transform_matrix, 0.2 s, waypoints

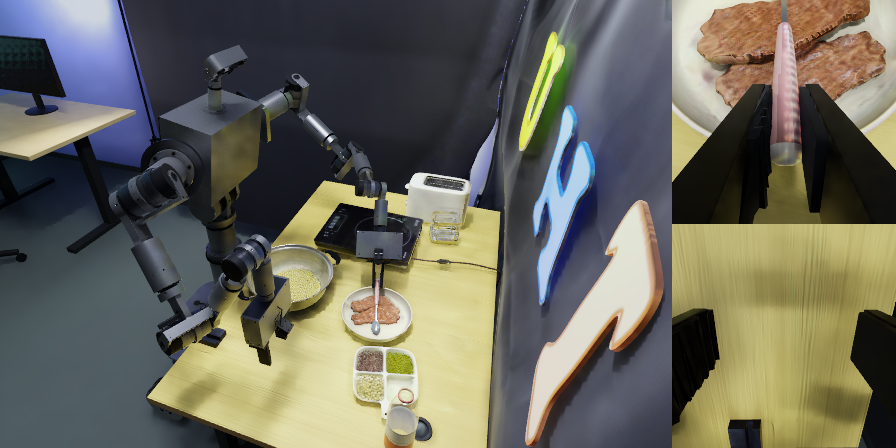R 347 -459 147, 2 -1 -100, -1 -100 1, 72. L 505 -71 62, 15 -57 -80, -98 -22 -3, 13. Camera 705 -1009 939, -28 78 -56, 94 34 0
right matrix: 1.000 -0.006 0.020 0.347 -0.006 -1.000 -0.010 -0.459 0.020 0.010 -1.000 0.147; gripper: 0.072
left matrix: 0.157 -0.975 0.155 0.505 -0.789 -0.218 -0.574 -0.071 0.594 -0.032 -0.804 0.062; gripper: 0.013

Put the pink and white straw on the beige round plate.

left matrix: 0.155 -0.976 0.155 0.506 -0.787 -0.217 -0.578 -0.071 0.598 -0.032 -0.801 0.062; gripper: 0.030
